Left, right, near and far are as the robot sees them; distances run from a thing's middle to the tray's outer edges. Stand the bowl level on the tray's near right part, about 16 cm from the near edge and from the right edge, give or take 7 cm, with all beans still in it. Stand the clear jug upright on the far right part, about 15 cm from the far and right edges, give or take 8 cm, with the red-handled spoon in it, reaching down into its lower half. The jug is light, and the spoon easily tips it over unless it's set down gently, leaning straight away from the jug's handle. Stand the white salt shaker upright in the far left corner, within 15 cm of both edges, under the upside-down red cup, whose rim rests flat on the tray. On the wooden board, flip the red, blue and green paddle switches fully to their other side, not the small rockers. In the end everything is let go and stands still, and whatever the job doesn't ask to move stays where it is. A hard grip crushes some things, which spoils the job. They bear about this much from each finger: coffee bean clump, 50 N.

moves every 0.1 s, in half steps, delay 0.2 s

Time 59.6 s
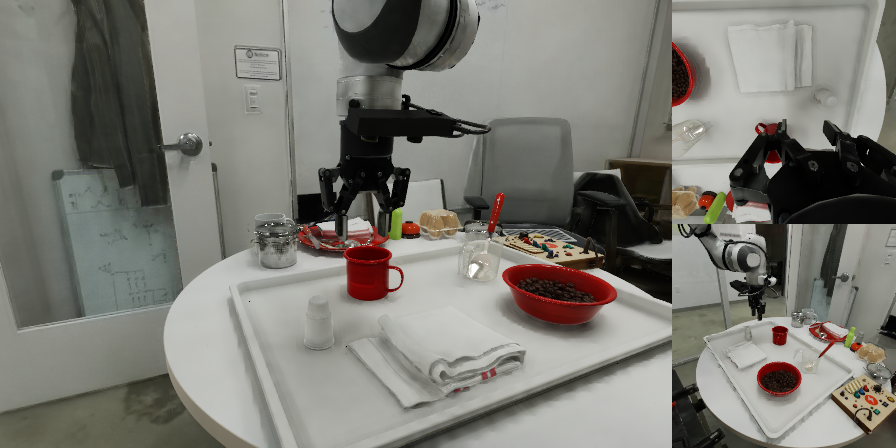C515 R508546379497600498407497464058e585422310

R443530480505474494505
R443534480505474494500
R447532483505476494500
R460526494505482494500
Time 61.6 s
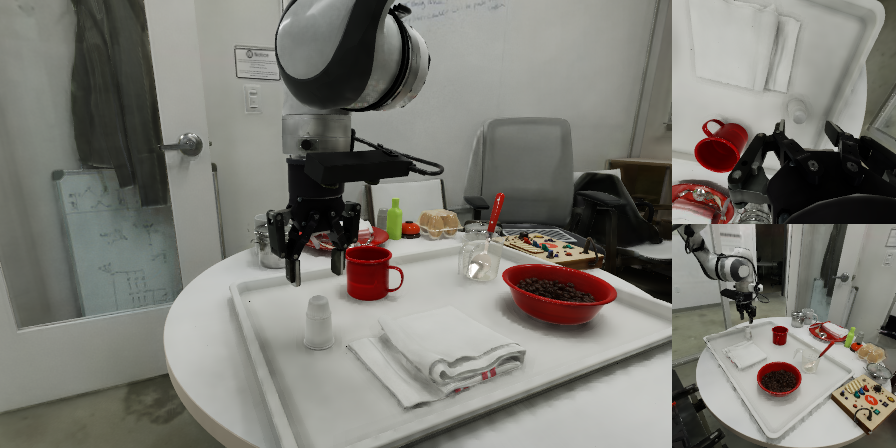C515 R492558369498600498419498441063e575430311

R500504506
R504500505
R505496503
R506496498
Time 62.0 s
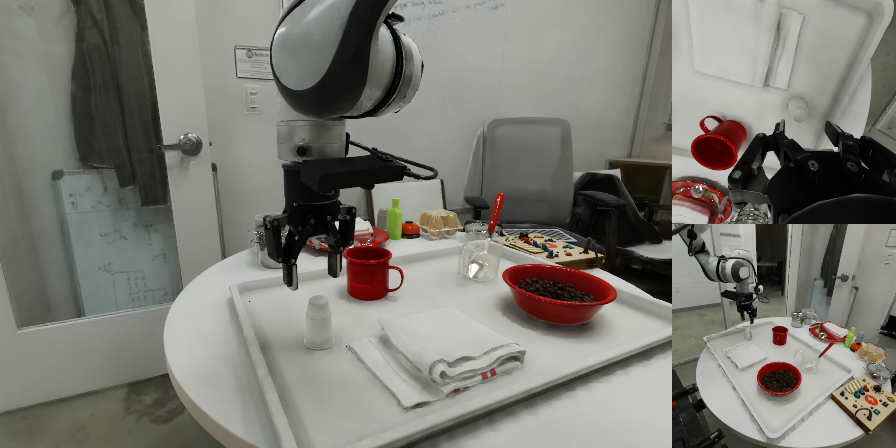C515 R490559370499600500420499440063e573431312

R505496496
R505496496
R505496496
R503496497
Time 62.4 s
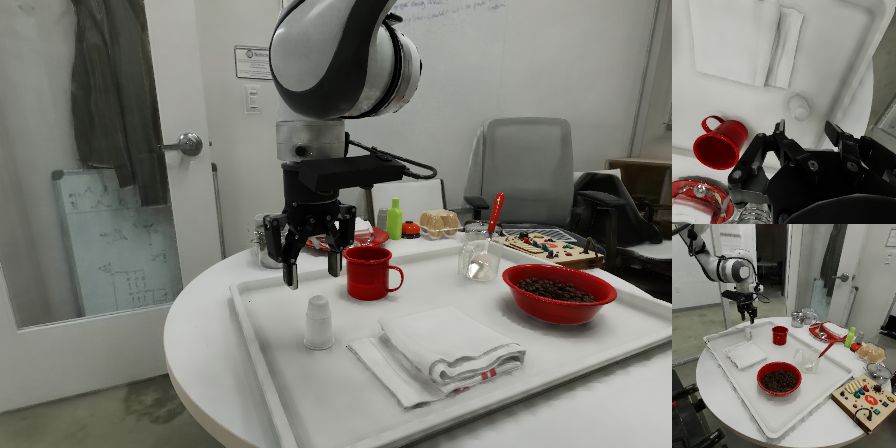C515 R491559370500600500419500441063e573432312

R503496497
R501496497
R501496497
R503522497
R505548496
R507568496
R505580496
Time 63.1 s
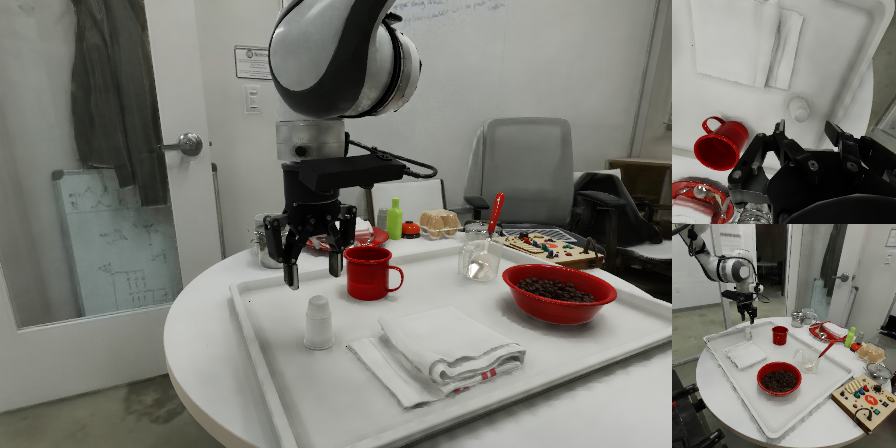C515 R491560370501600500419500441063e573432312

R500572500
R494550502502500506500
R492530502502500508500
R490516503502500508500
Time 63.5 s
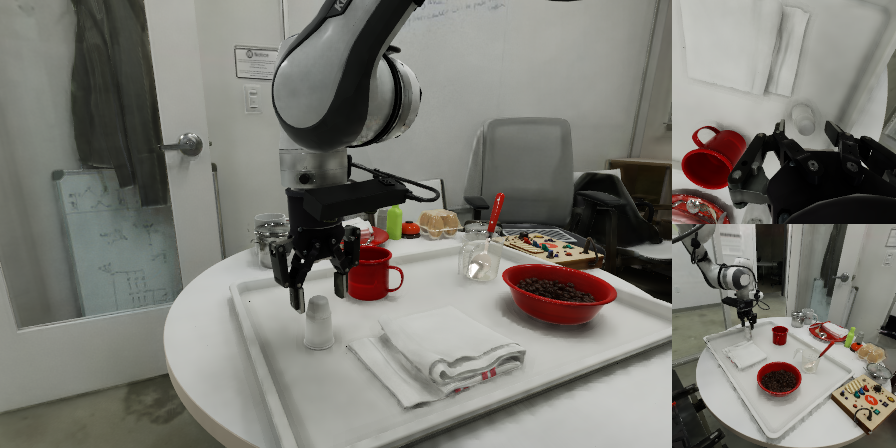C515 R493568369503600499419502441063e570435313

R490510503502500508500
R492510502500500506500
R492510502500500506500
R494510500
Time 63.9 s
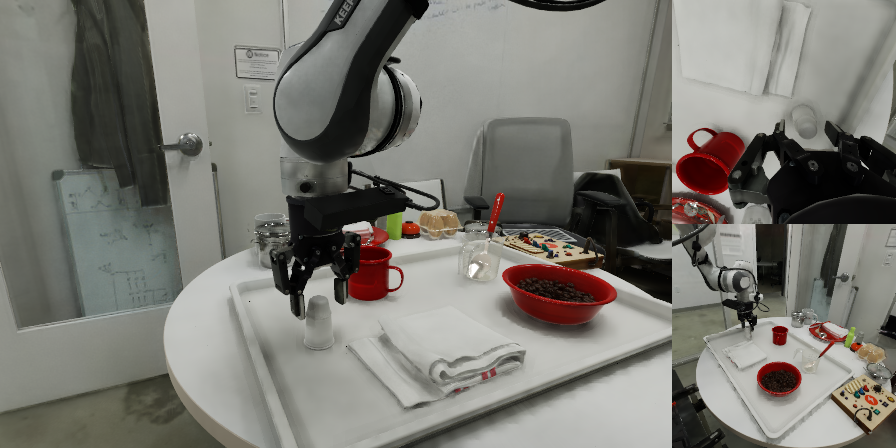C515 R493570369502600499419502441063e570436314

R497510499
R499508496499500503460
R499504498499500503460
R499500498499500503460
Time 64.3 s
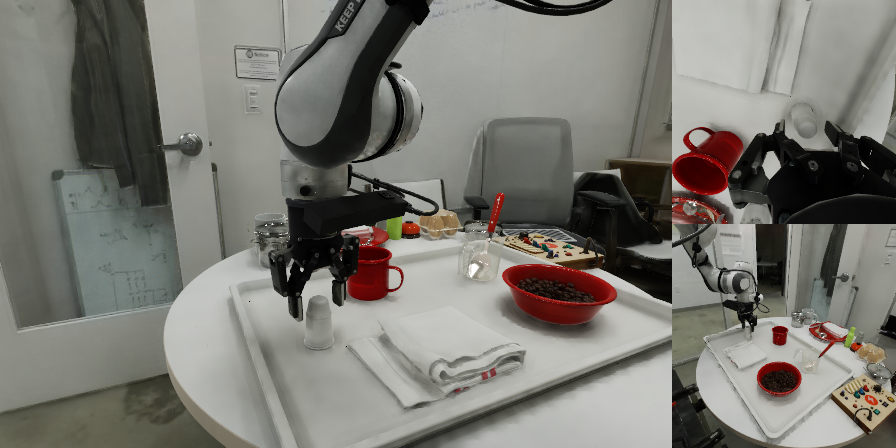C515 R492571370501600500419501441062e569437314

R499498498498500501460
R499498498498500501460
R499498498498500501463
R497486505500498500463
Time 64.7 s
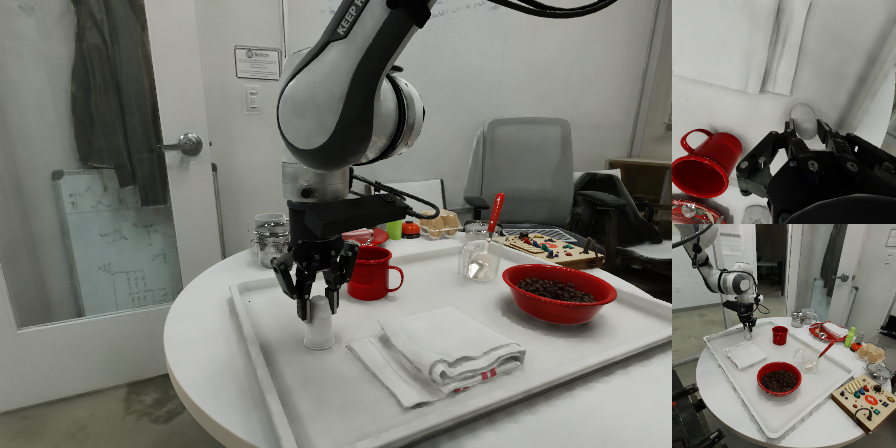C515 R492572370500600500419500442037e569437314

R496474514500498500463
R492462521
R492452528
R496458520
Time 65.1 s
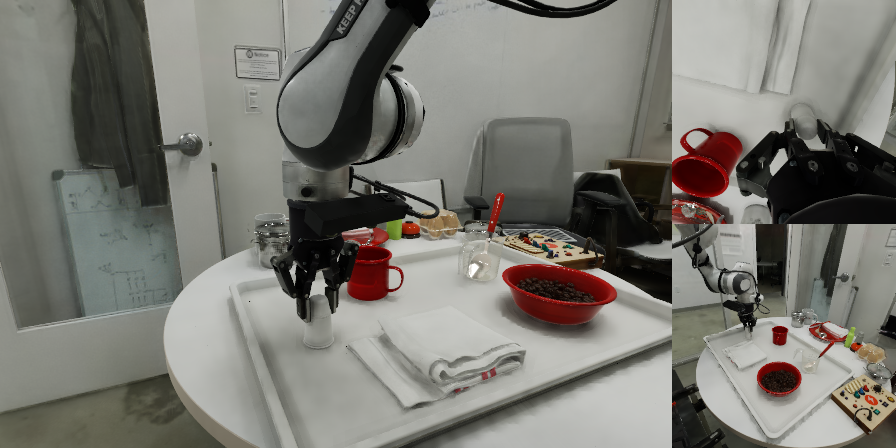C515 R491571370499600500419499442037e570437315

R501468510
R503480503496498495490
R504486499496498495490
R504490499
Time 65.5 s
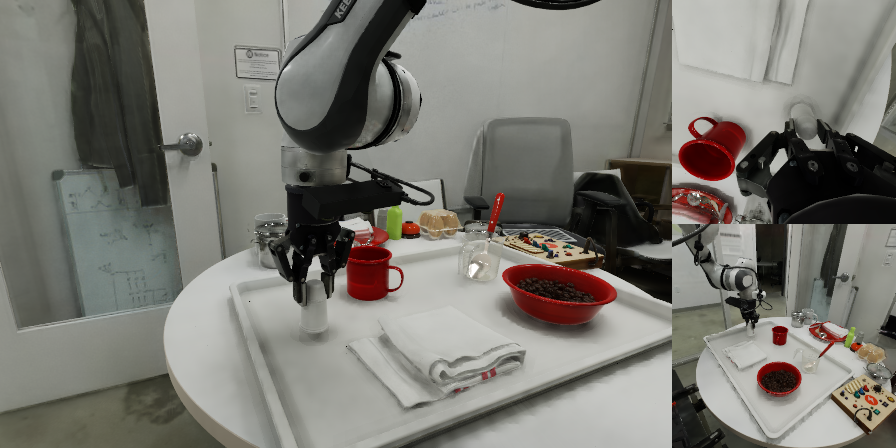C515 R490567374498600500419499442036e571436315

R502492499
R503496501
hold
hold
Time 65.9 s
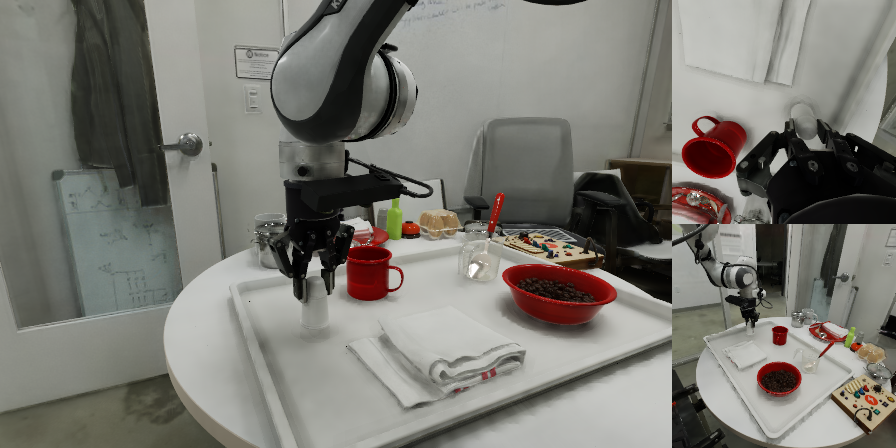C515 R490566373500600499419499441036e571436315

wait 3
R492502528
R484504555
R477508581
R472518591
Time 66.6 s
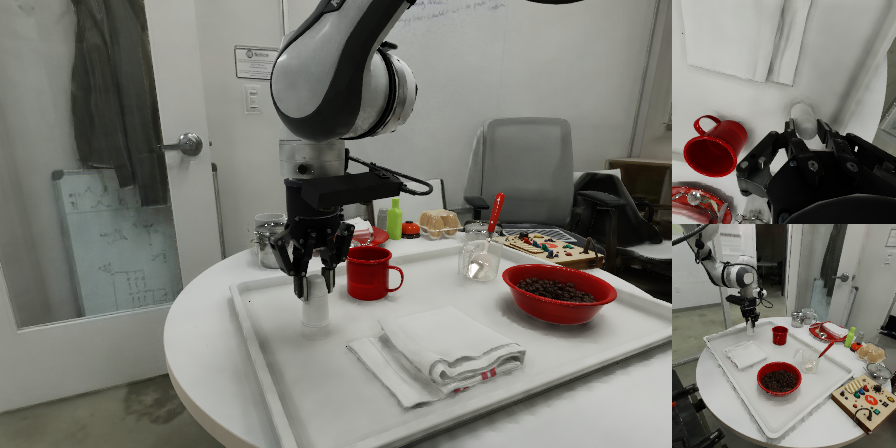C515 R491565374500600499419499441036e571436316

R468526585
R466530573
R468528552
R473532540
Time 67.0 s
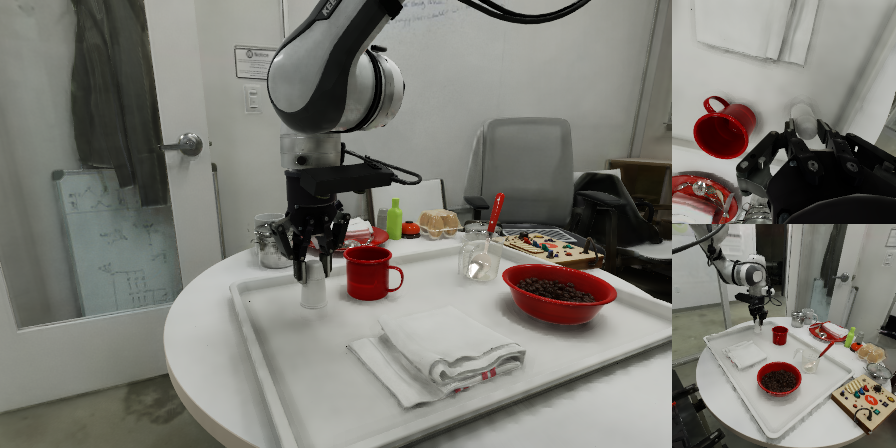C515 R489564386500600499419499441036e570441320

R476534531
R479534527
R481534525
R482532522
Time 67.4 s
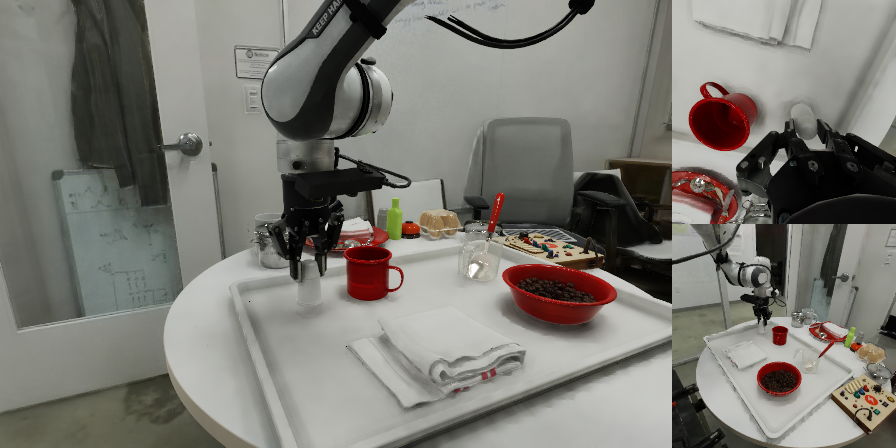C515 R487566391500600499419499441036e568446323

R484530522
R483528520
R486524517
R487522512
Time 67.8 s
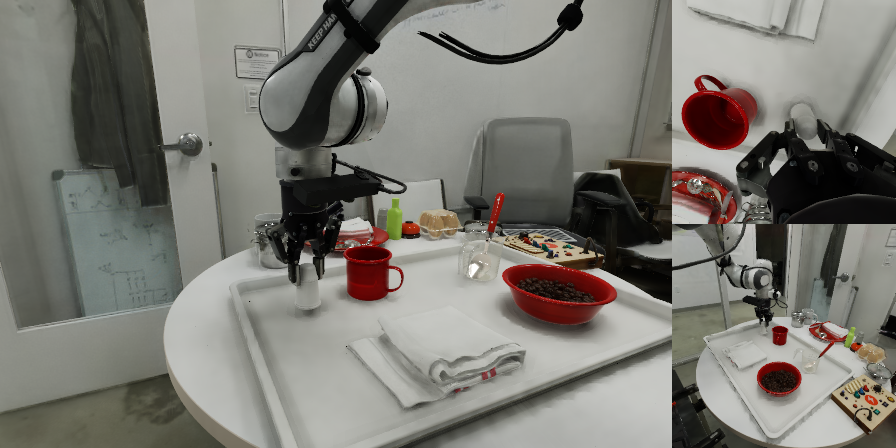C515 R486568394500600499419499441036e567449325

R488520508
R489518506
R489516506
R491516505
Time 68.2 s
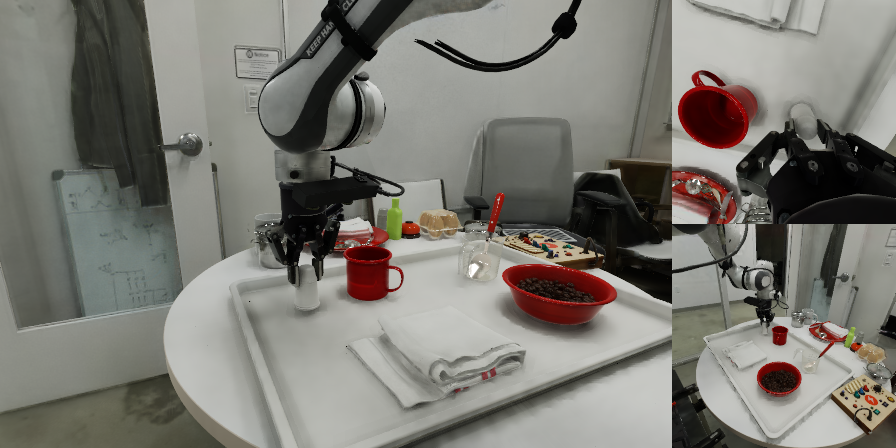C515 R485569395500600499419500441036e567451326

R491516505
R492512502
R494508502500500500523
R496502501500500500523
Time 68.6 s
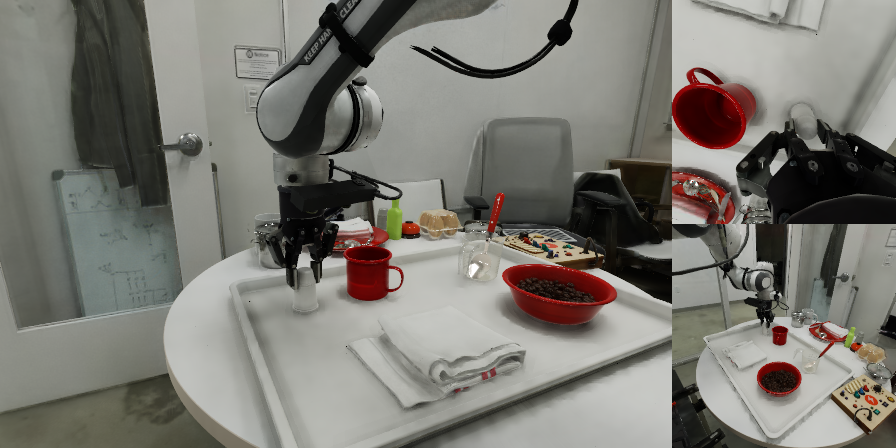C515 R485571396500600499419500441036e566453326

R499500498500500500523
R501500497500500500517
R501498497500500500508
hold
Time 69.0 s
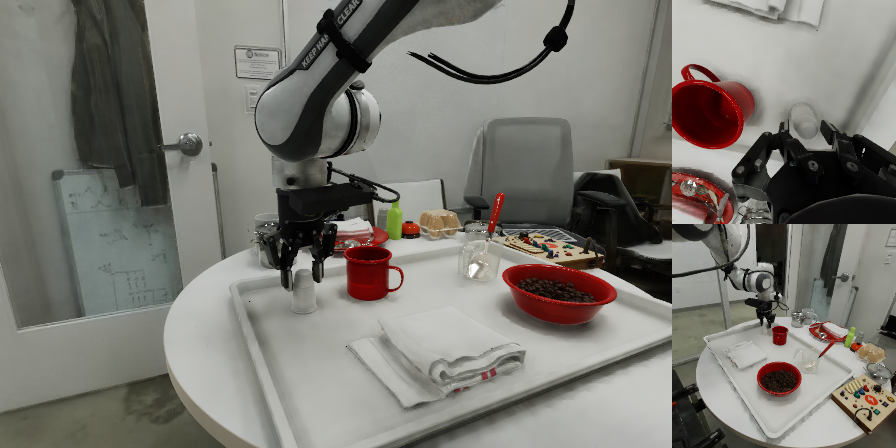C515 R484572396500600499419500441055e565454326

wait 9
R501472497
R501446497
R523410499503496503500
R546384500506490506500
R578396501509484508494
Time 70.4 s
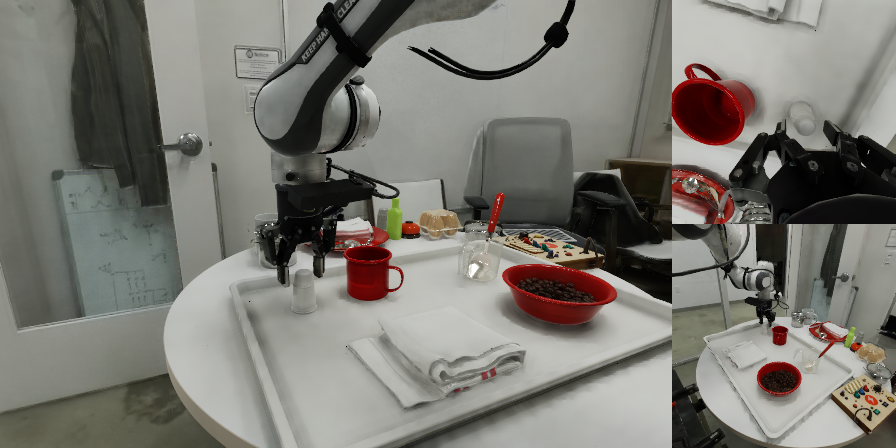C515 R483569397499600500419499441060e566452326

R601418502510480512494
R612442503512476513500
R617468499513474515495
R615482493514474517495
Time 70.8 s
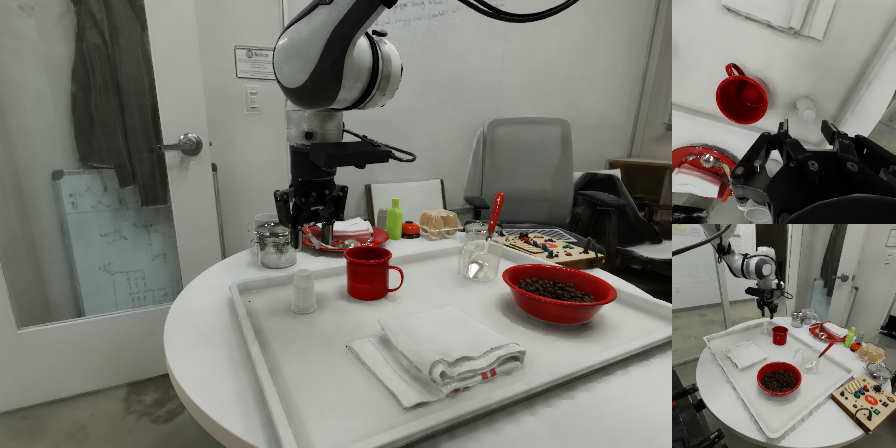C515 R490554399495600503424498435054e573440323

R613488492514474519500
R582490489511482515500
R581488489513480515500
R581488491514478517500
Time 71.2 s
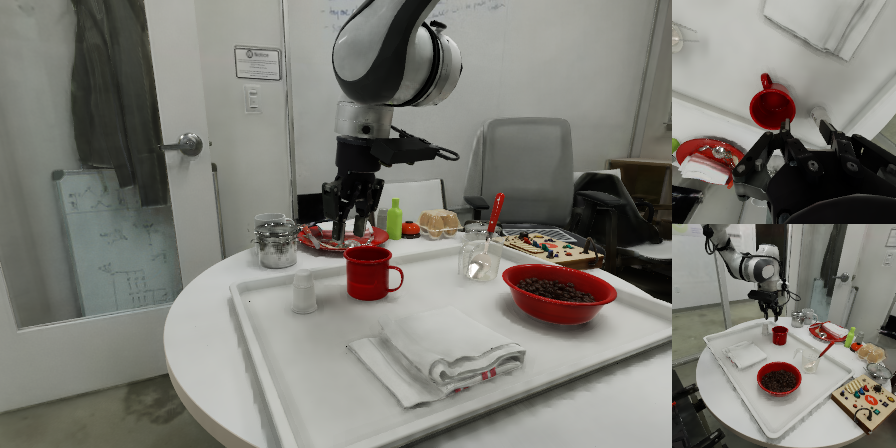C515 R506552401488599507434497425048e583429321

R591488495516474518500
R575488497513482515500
R576492501515482514491
R570496501515482514492
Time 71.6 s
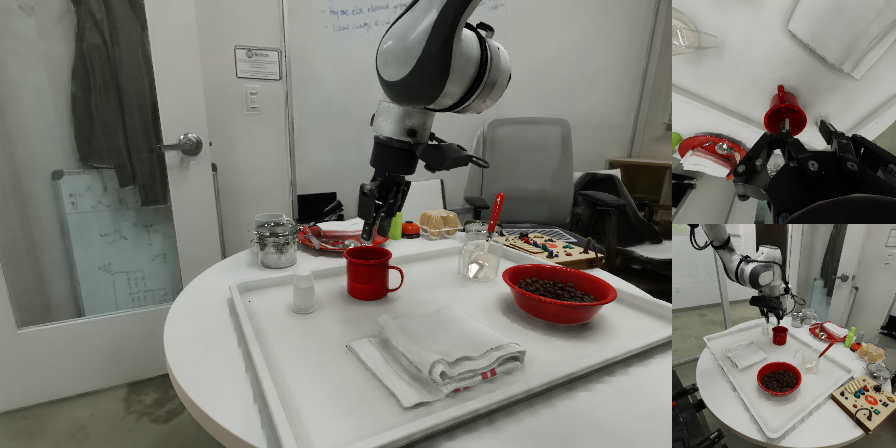C515 R517552401480597510442497418048e591424321

R565498500515482514493
R562500504512484511500
R547496504511488509500
R526500504510492505500
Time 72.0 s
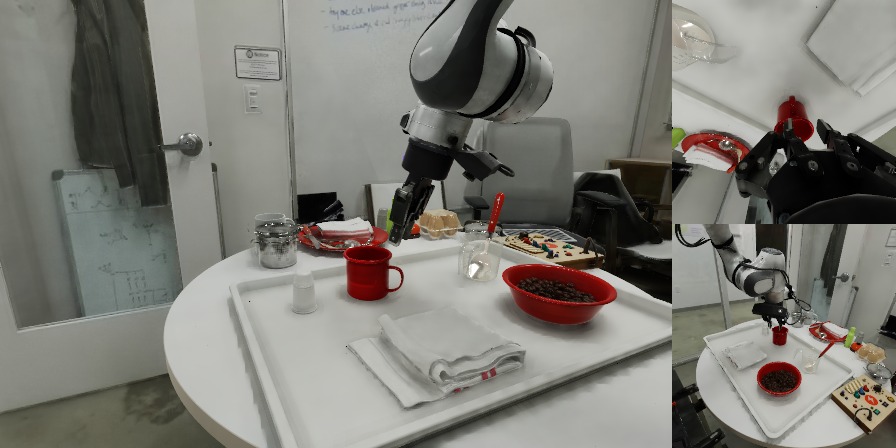C515 R527553401472595512450497413040e598421321

R510506505508496504500
R499510504508498504500
R496512508508498504500
R497518511508500504500
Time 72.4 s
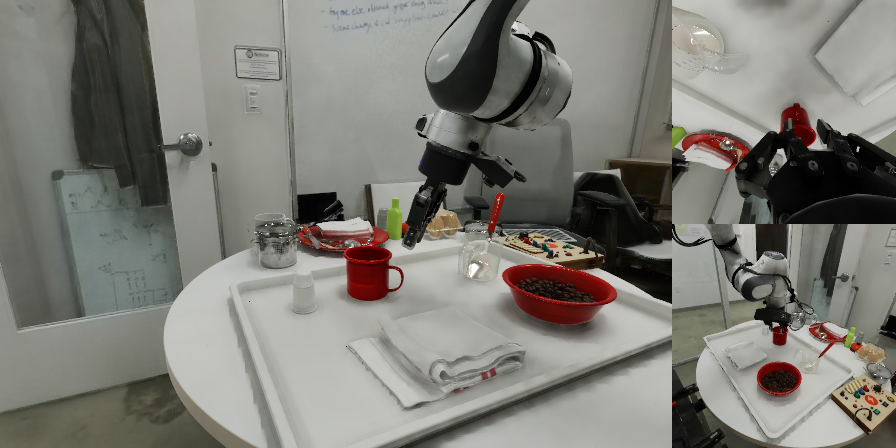C515 R531555401470594513454497411040e602421323

R498522515506500505500
R497524518505500503500
R497520518505500503500
R495512518505500503500
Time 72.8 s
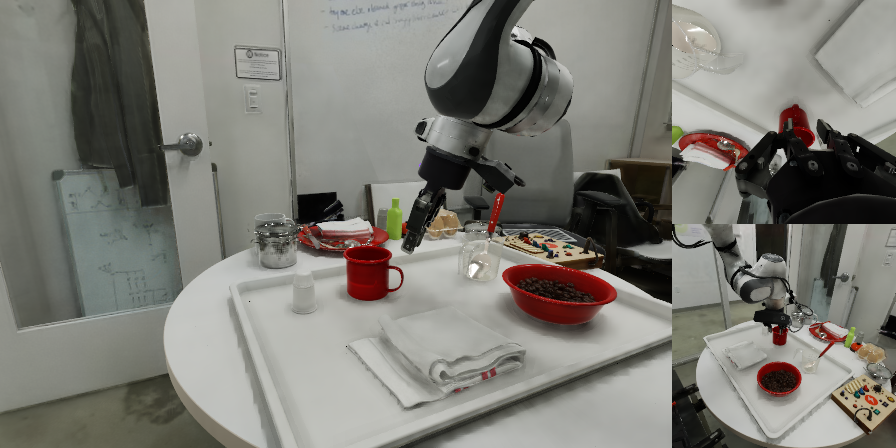C515 R531557400469594513455498411040e602422324

R493506519506500505500
R494502521506502505500
R494502521506502505500
R494502521505502503500
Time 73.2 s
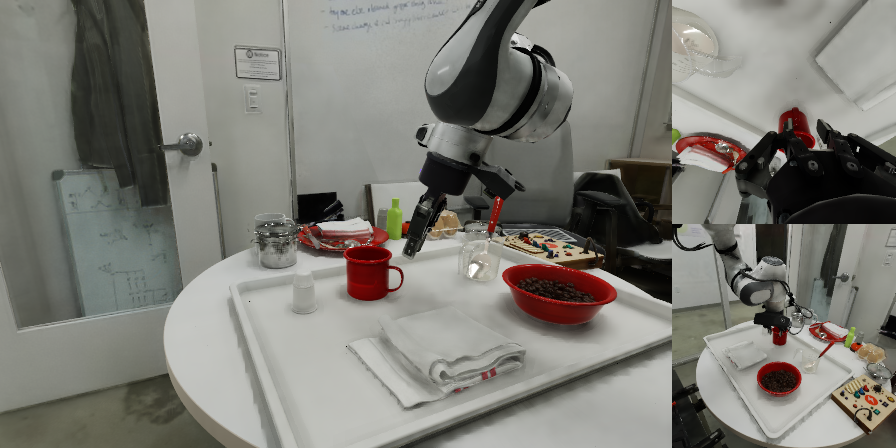C515 R531558400469594513456498410040e601422325

R495504516
R493502513
R496502508
R497500503
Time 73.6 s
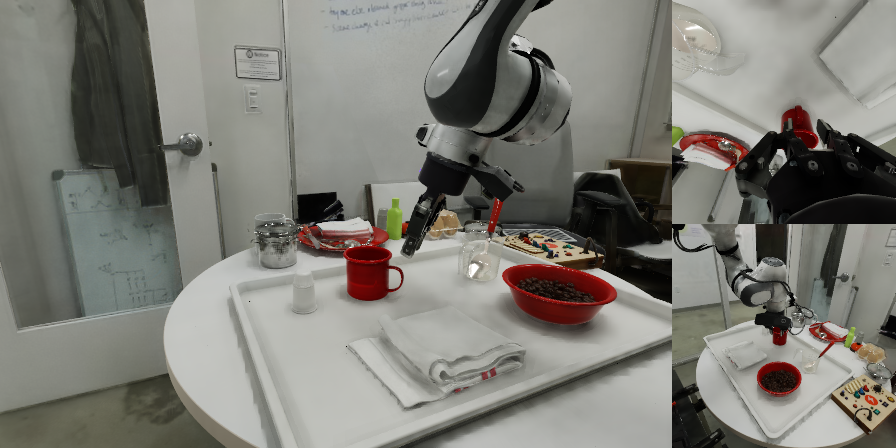C515 R531559402468594515455499411040e601423326

hold
hold
hold
hold
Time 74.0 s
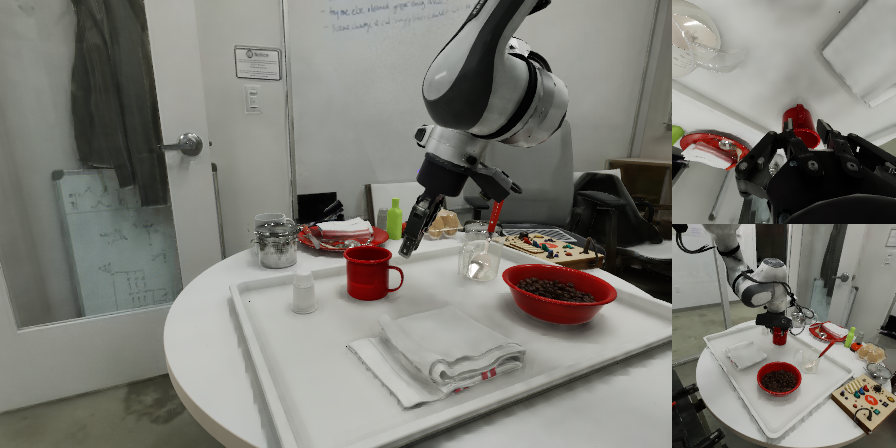C515 R530559403468593515455499411040e601424327

R494526502
R485552507
R478574511
R471586513
R474566512
R480542510
R488518510
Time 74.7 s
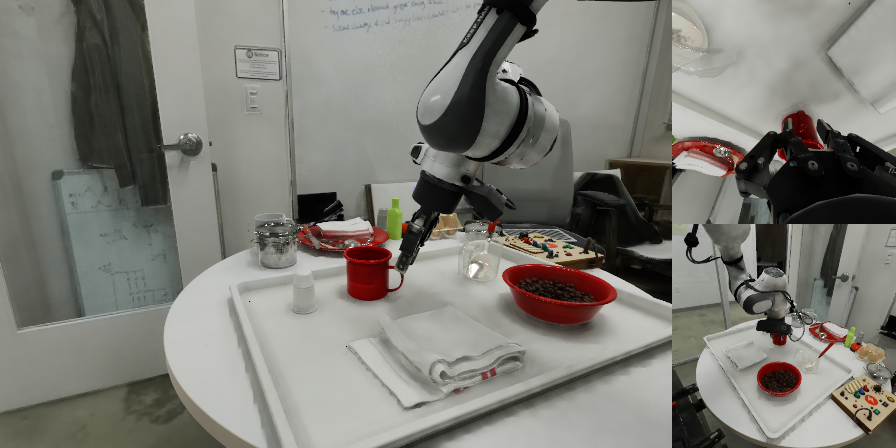C515 R528568403468594515455498411040e599429332

R494504508
R495500506
hold
hold
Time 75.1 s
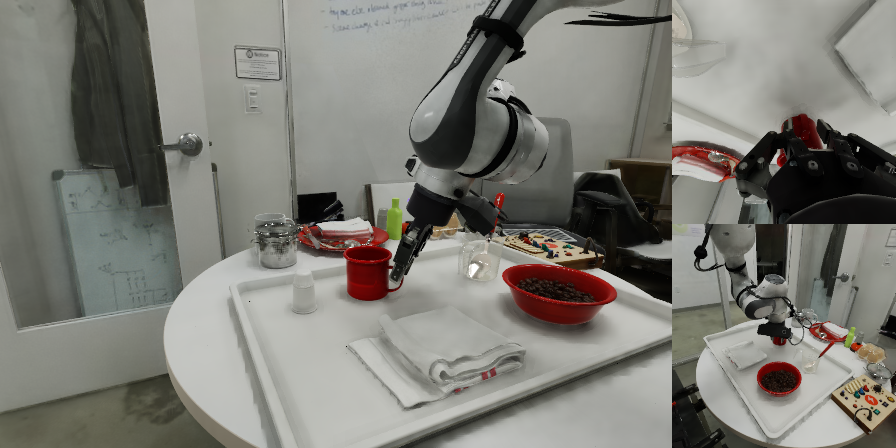C515 R526571405467593515455498411040e597432335

hold
R502502499502500499460
R502502499500502500460
R502502499500502500462
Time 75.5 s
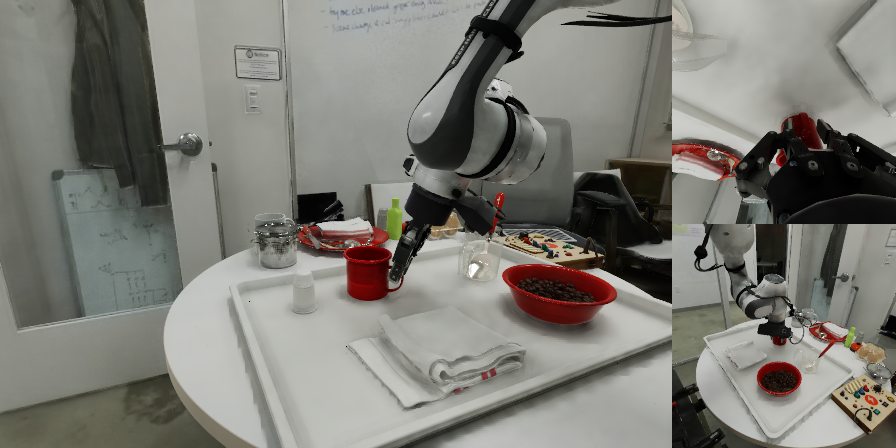C515 R526571405468593515456499410039e597433334

R502502499500502500472
R502500499500502500481
R499500498500502500487
R497492497494508495487
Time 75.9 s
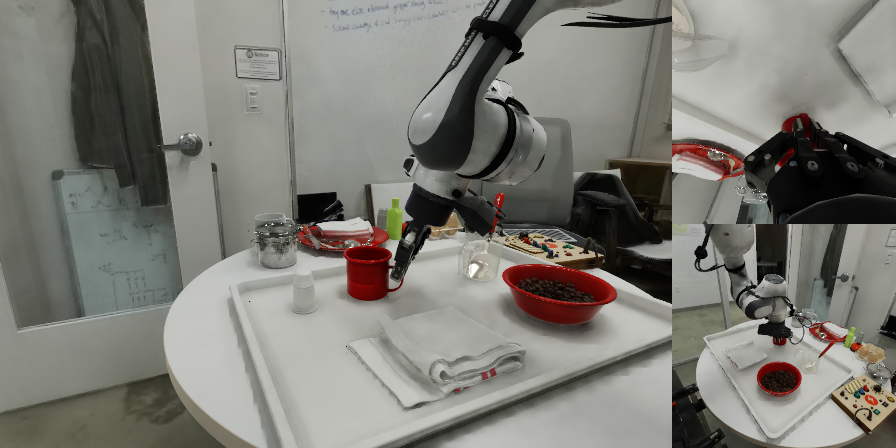C515 R526572405468593515456500410012e596433334

R496484495491516490487
R493474490484524484490
R488462483479530479490
R488452481476534476490
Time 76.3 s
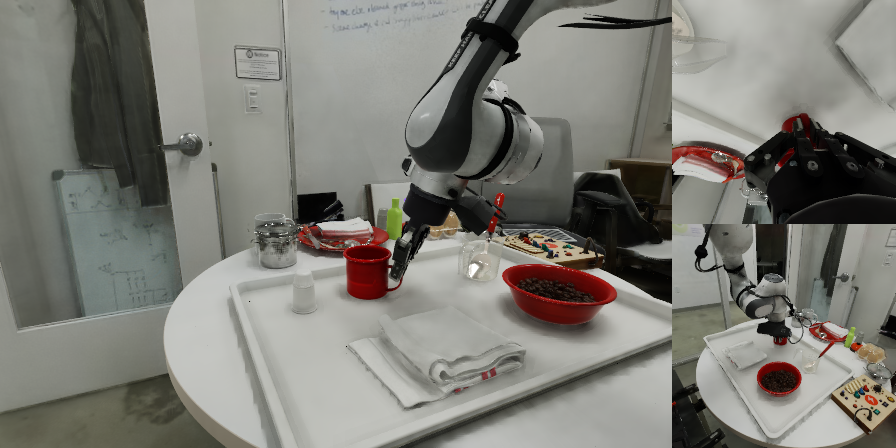C515 R526571405471594516451500413012e594432332

R488446481474536477490
R490442482474538477490
R491440484474540477490
R493442485473540475490
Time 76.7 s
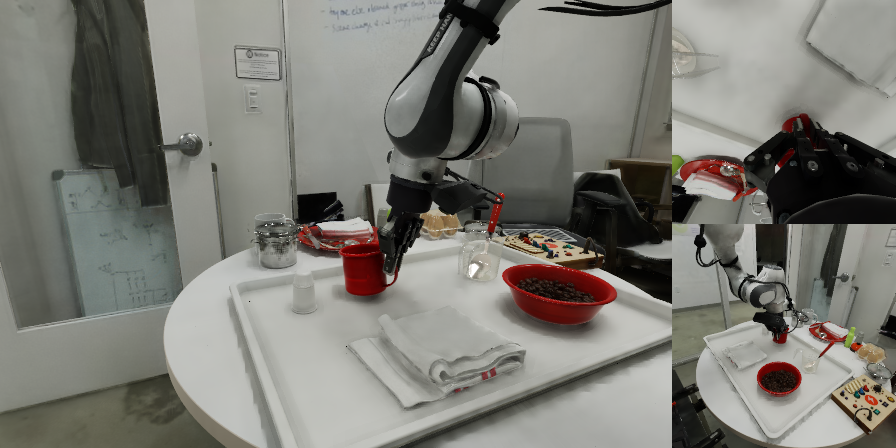C515 R523567403484598510436498423012e586431325

R491442484473540475490
R491448486476534476490
R490456488479530479490
R493474492485520486490
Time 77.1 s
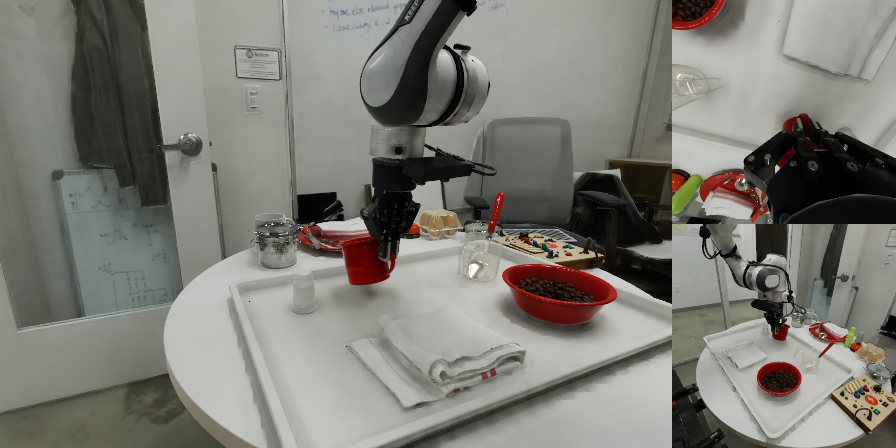C515 R521560401497600500422498438012e582430322

R496488495489512491490
R501496496492506494490
R503498495492502496490
R502496493492500496490
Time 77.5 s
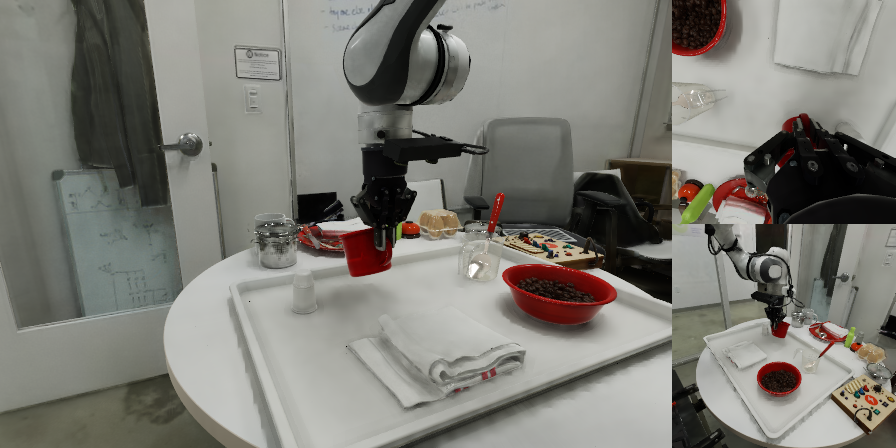C515 R520556401503600495415500447012e581431321

R500492492492500496490
R498492494
R499494496
hold
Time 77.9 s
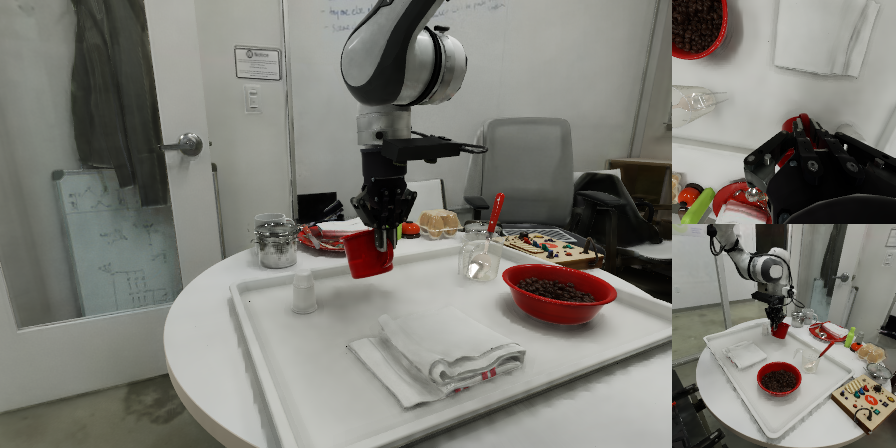C515 R520556400504600493415500448012e580432321

hold
hold
hold
hold
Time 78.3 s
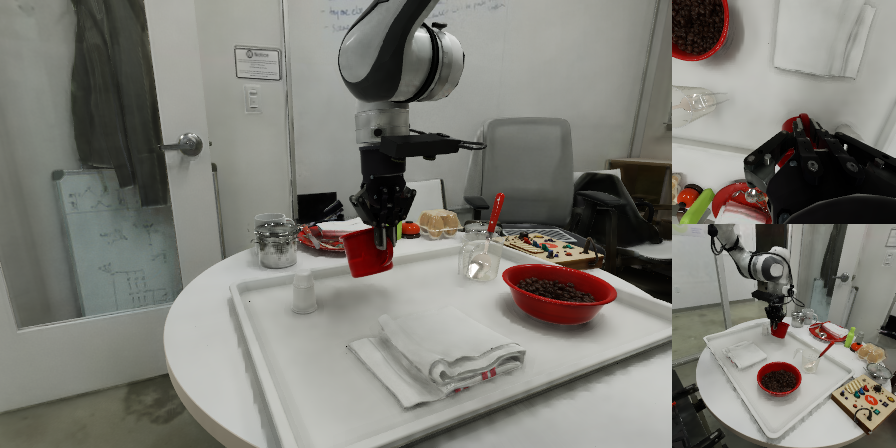C515 R520555400505600492415500447012e580432322

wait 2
R497498499493508498490
R499494496486514496490
R496492495477524493490
R492492494470532491490
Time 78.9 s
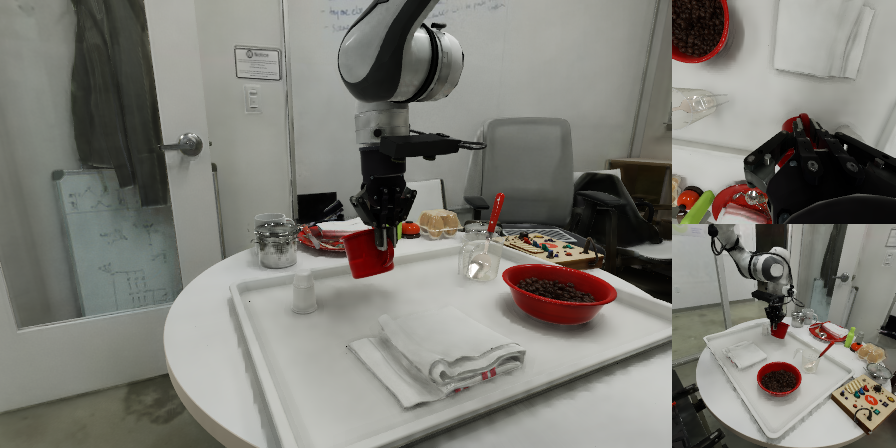C515 R521555399506599491414500449012e580432322

R489494497465538490490
R485496498465540488490
R485498500463540491490
R484498501462540491490
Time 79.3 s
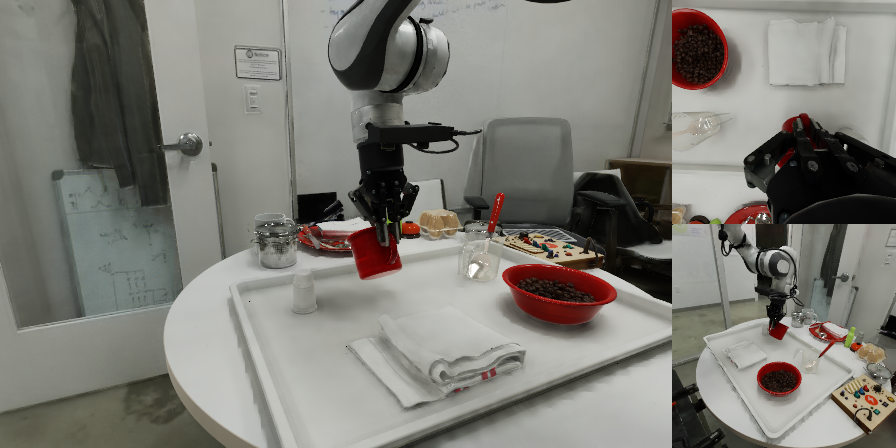C515 R522553397510596475407500463012e579437326

R484498501461540496490
R484498503460540498490
R485498505460540500490
R485498505458540501490
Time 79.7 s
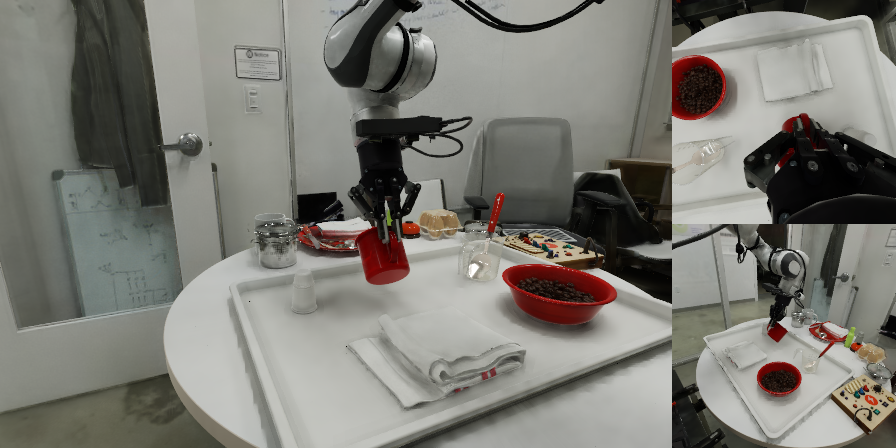C515 R522551396509589456402501482012e578446333

R485500507459540502490
R485502507458540507490
R488504508459542509490
R490506507459542511490
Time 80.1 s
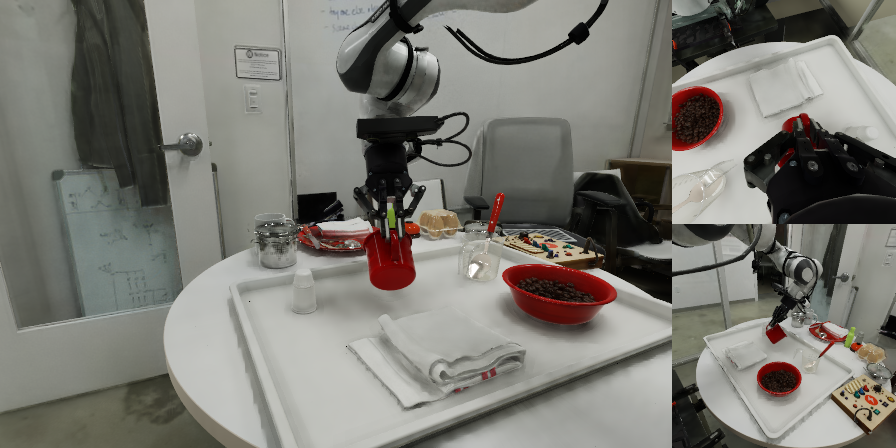C515 R523551395501578438400502501012e580456341

R492506509460542513490
R492506509458542513490
R494506508458542513490
R494506508459542515490
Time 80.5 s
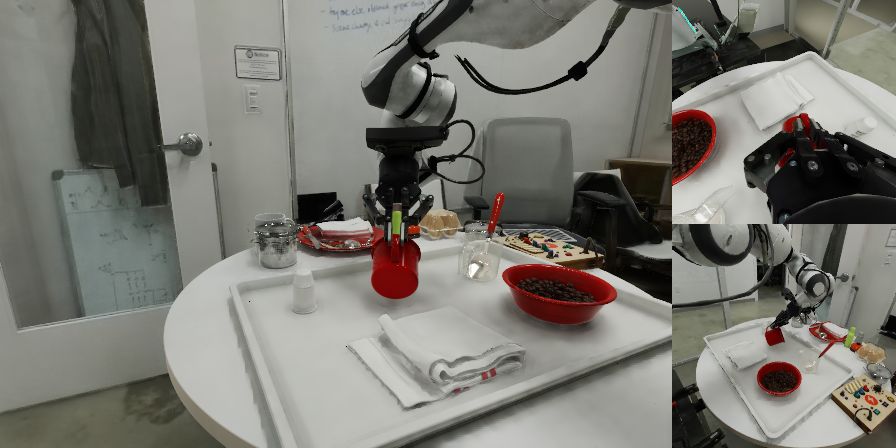C515 R524552396485564425402501521012e586466349

R494512508464536513490
R492518507469532514490
R487512506480522509490
R484502503487514506490
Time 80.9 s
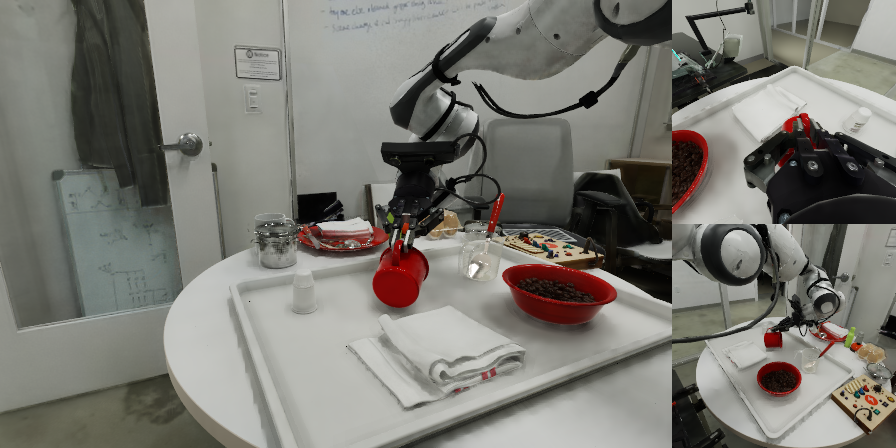C515 R526555396467549419408501539012e592473354

R482498503493508504490
R482498502495506504490
R482498502497506503490
R484500503497506503490
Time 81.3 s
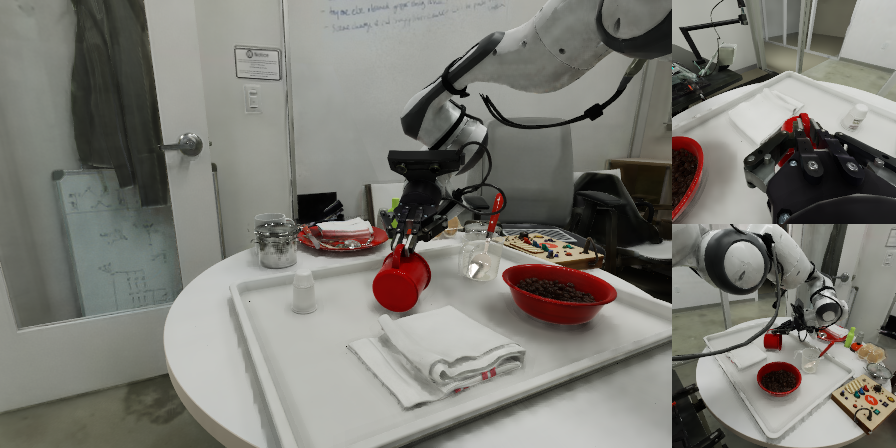C515 R526556397461543418410502543012e594475355

R489500504497506503490
R493500504499504503514
R495502506501504502513
R497502505500502500513
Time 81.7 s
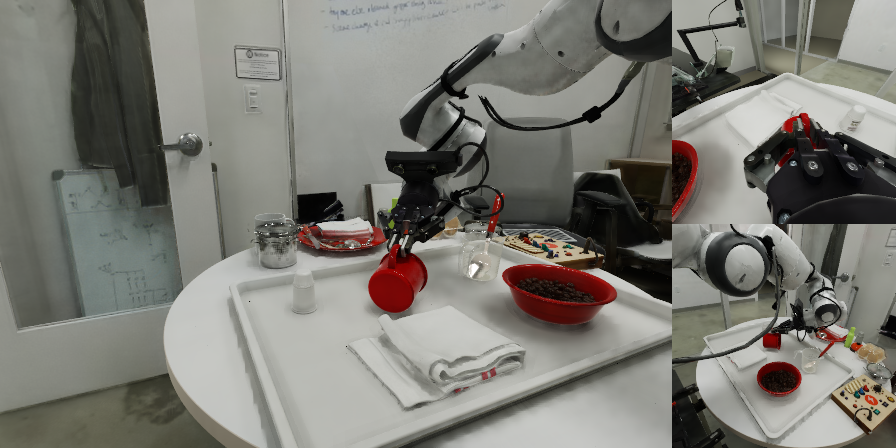C515 R524556396460542418410502545012e594476355

R499502504502502499506
R499504503511500494500
R500506500522500489500
R501504496534498481500
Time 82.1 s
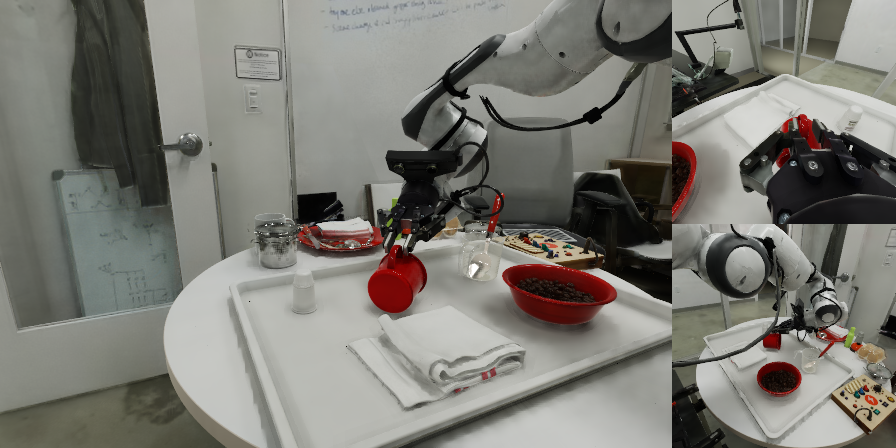C515 R524556397459541419411501546025e595476355

R508498485545496475500
R516492476551492469500
R526488471555490468500
R536488468555490468500
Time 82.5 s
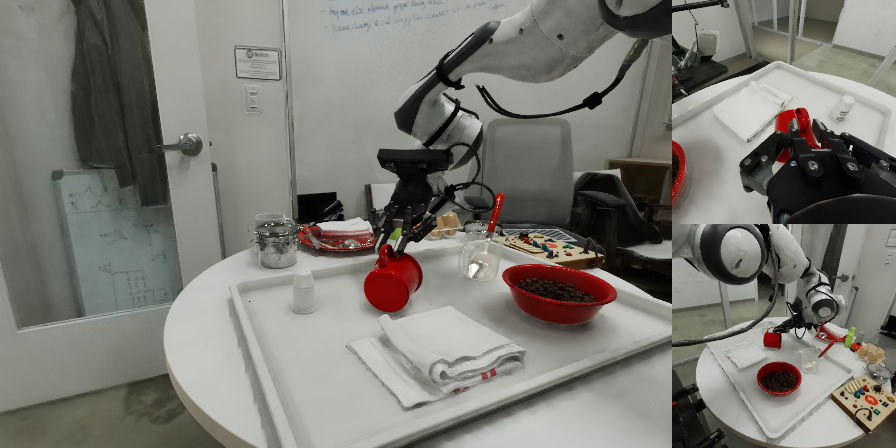C515 R520558401459554427413500549025e592469352

R542490466556490470500
R548492466556492470500
R550492465554492471500
R551490467553492469500
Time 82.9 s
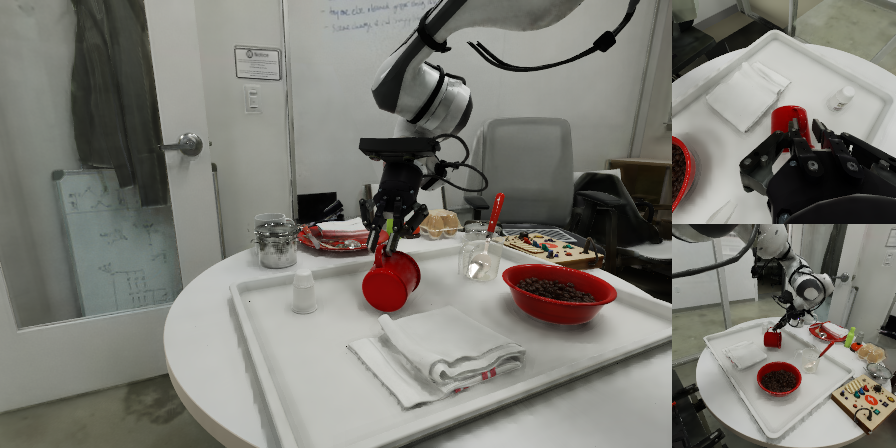C515 R518558401469577444413500549025e586452342

R549488468553494469500
R547486470553494469500
R545486471553494469500
R544486472551494469500
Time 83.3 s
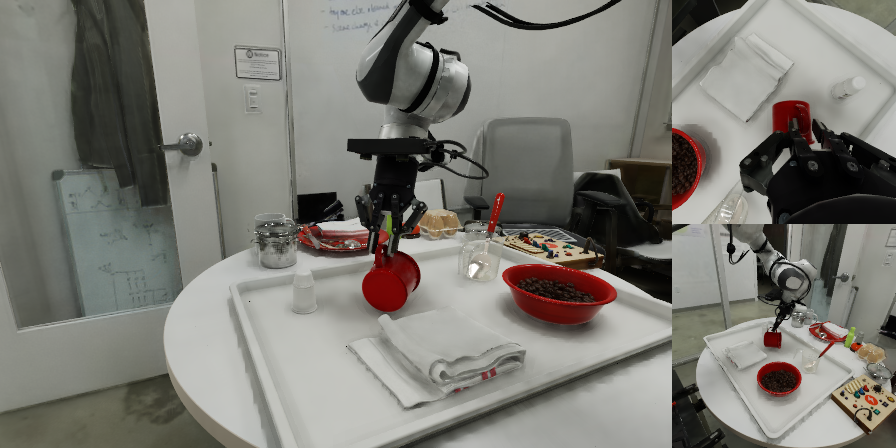C515 R518559400481592467412499548025e582439331

R542486474552494471500
R541486477552494471500
R541486479552494471500
R540486479552494471500
